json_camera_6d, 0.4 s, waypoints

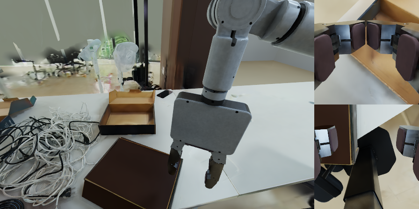R 107 229 442, -3 85 53, 93 23 -30, 101. L -1055 61 540, -60 46 65, 59 -29 75, 16. Base. Camera 609, 3 -84 -54
{"right": {"position": [0.107, 0.229, 0.442], "rotation": [0.378, -0.484, 0.789, 0.925, 0.228, -0.304], "gripper": 0.101}, "left": {"position": [-1.055, 0.061, 0.540], "rotation": [-0.541, -0.835, 0.099, 0.592, -0.295, 0.750], "gripper": 0.016}, "base": [0.000, 0.000, 0.000]}

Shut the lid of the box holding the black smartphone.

{"right": {"position": [0.107, 0.229, 0.442], "rotation": [0.377, -0.485, 0.789, 0.926, 0.226, -0.303], "gripper": 0.101}, "left": {"position": [-1.105, 0.101, 0.461], "rotation": [-0.546, -0.823, 0.157, 0.657, -0.305, 0.690], "gripper": 0.015}, "base": [0.000, 0.000, 0.002]}
